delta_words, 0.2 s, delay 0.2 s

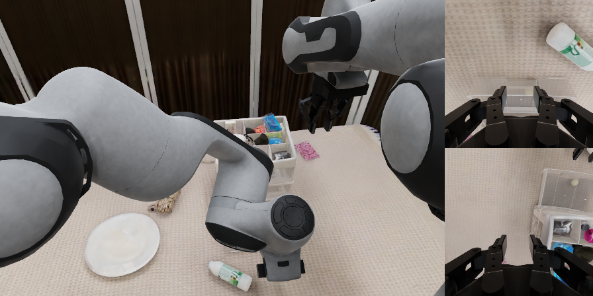R 234 515 651, 0 100 -1, -98 0 -21, 34. L 88 709 431, -2 91 41, -100 1 -8, 39. Camera 799, -2 67 74, 100 3 0

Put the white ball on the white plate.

R right 45 down 30 near 58 ccw 8 open 11 L left 14 up 15 away 29 tipnear 20 tipright 1 open 1
